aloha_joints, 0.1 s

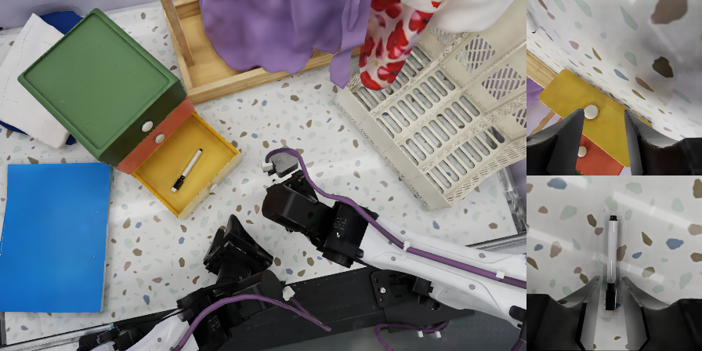R joints 54 85 42 -17 18 30, 213 -69 30, 52 20 -83, 33 -94 -3, 26. L joints -76 85 33 -10 -33 73, 184 61 43, 62 -25 -74, -43 69 -59, 43. Camera 147 -4 758, 18 -3 -98, -21 -98 0
[-1.328, 1.483, 0.579, -0.181, -0.575, 1.275, 0.50, 0.940, 1.491, 0.739, -0.291, 0.314, 0.529, 0.29]

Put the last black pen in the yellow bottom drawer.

[-1.328, 1.483, 0.579, -0.181, -0.575, 1.275, 0.50, 0.930, 1.547, 0.778, -0.304, 0.319, 0.546, 0.30]
